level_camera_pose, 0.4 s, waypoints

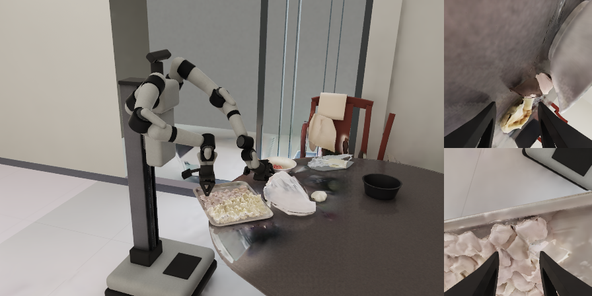R -67 781 1571, -1 100 -1, -11 1 99, 38. L 244 792 1754, 68 62 38, 27 -71 65, 40. Camera 820, 0 34 94, 100 0 0
R483695643499600499489501599038 L561698688568562538527429565040

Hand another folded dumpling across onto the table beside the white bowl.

R483695643499600499489501599040 L560697690571559537534424556041
